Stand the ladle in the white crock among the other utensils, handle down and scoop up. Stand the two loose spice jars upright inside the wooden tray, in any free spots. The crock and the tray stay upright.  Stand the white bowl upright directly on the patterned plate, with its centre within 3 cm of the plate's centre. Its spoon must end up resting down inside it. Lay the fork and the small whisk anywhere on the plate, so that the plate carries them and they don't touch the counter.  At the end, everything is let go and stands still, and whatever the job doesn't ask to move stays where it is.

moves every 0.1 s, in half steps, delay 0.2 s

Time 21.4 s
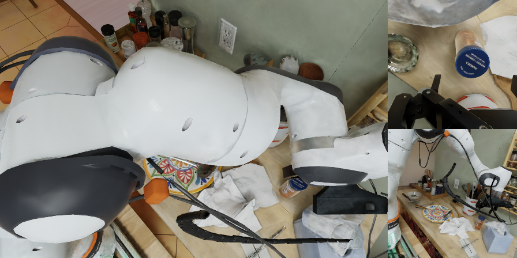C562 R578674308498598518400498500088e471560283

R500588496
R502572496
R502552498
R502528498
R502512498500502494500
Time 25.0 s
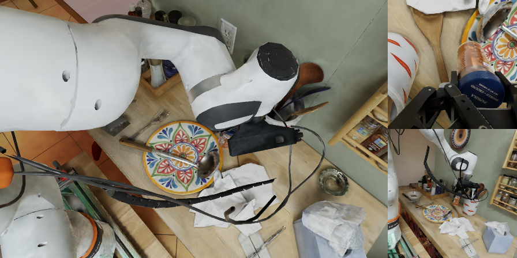C562 R525660339493598518403497477051e433548275

R363482598500488494490
R362482604502488496490
R362482608502490498490
R362482608502490498490
R364482612504490498490
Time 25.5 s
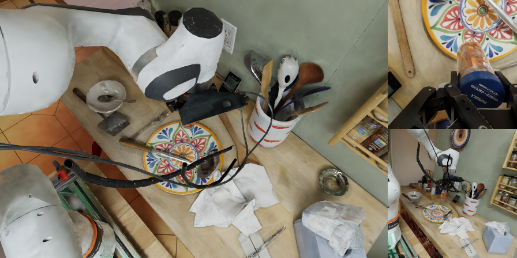C562 R493660358492599515407498463051e421548271

R364482614504488498490
R367482620504488498490
R367482624502488500490
R370482636502488502490
R370484648502488504490
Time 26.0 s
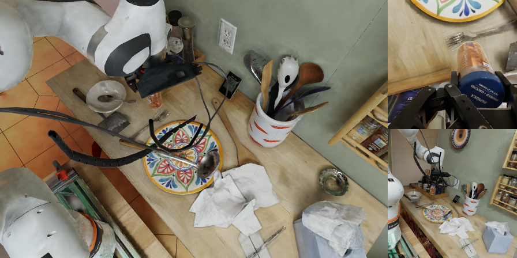C562 R466660376493599514412500452051e418548271

R375488655502488504490
R379492661500488504490
R383496667500486504490
R384496673500486504490
R390500681500486504490
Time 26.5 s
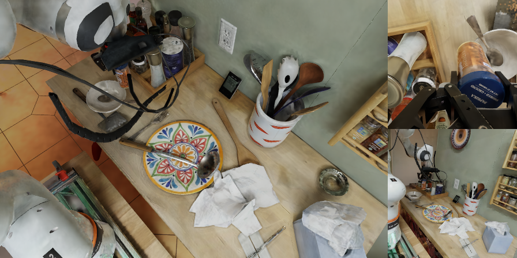C562 R440659397492599514418501442051e422549281

R397502688500488504490
R421510693500490506490
R443516696498490506490
R488524683496494506490
R526530669494498504490
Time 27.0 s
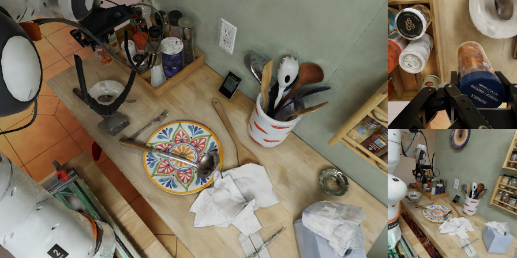C562 R421660423490598515427503432051e434554301

R548534645494500502490
R555536625
R541542594
R526548567
R514544543
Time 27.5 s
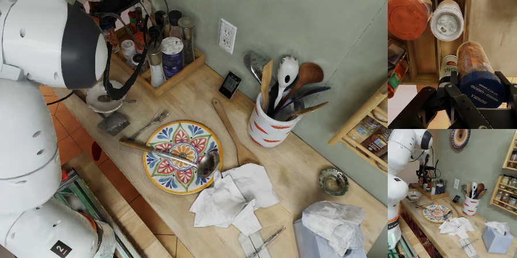C562 R425665445487598513429500430051e443566320

R512536531
R512520527
R514508527
R515502525502504496490
R515502525502504494490
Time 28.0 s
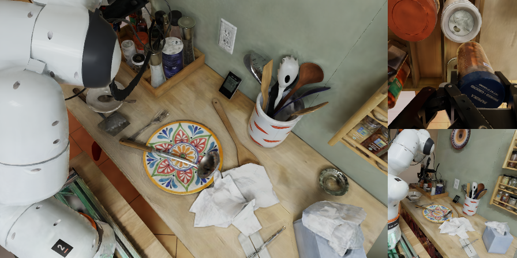C562 R425672447485598511429498429051e445572326

R513502521
R507502516
R502502508
hold
hold
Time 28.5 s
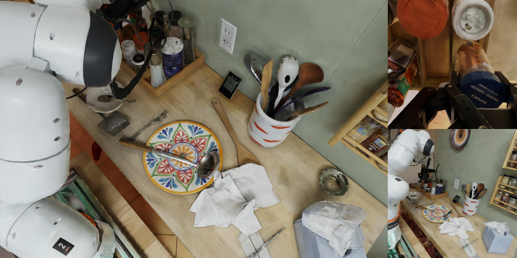C562 R427672451488598513429500430051e445573327

R502498496
R500498496
R500498496
R500498496
hold
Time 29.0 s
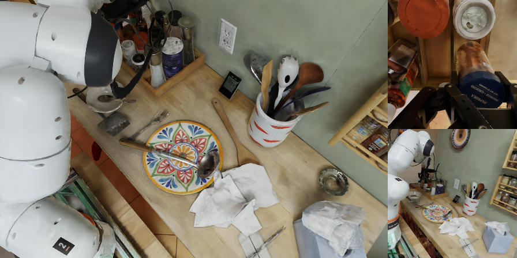C562 R427672451488599512428500431051e445574328

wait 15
R500508498
R500514498
R500524500
R500530502
R502538506
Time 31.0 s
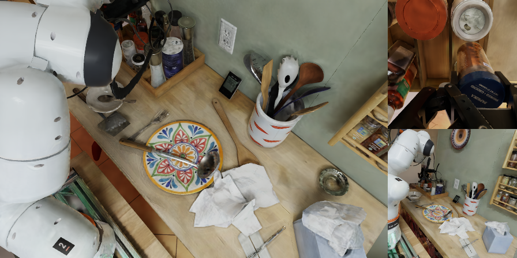C562 R427673450488599511428500430051e445574327

R503542512
R503550516
R501554518
R499552518
R499560516
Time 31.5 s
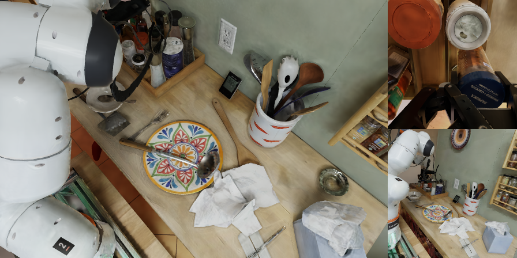C562 R427677448489599510429499430051e445574328

R499564516
R499570516
R499570516
R499570514
R499570514
R499570514
